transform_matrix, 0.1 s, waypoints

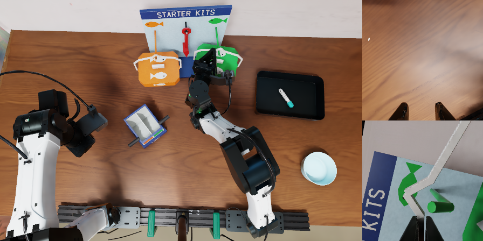R 552 -84 209, 94 -32 7, -1 -23 -97, 4. L 244 315 172, 0 1 -100, -65 -76 -1, 20. Camera 145 6 874, 25 1 -97, 3 -100 0
right matrix: -0.330 -0.011 0.944 0.552 -0.918 -0.228 -0.324 -0.084 0.218 -0.974 0.065 0.209; gripper: 0.004
left matrix: 0.763 -0.646 0.004 0.244 -0.646 -0.763 0.012 0.315 -0.005 -0.011 -1.000 0.172; gripper: 0.020

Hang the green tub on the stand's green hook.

right matrix: -0.312 -0.037 0.949 0.555 -0.915 -0.255 -0.311 -0.082 0.254 -0.966 0.045 0.185; gripper: 0.000
left matrix: 0.760 -0.650 0.004 0.244 -0.650 -0.760 0.013 0.315 -0.005 -0.012 -1.000 0.172
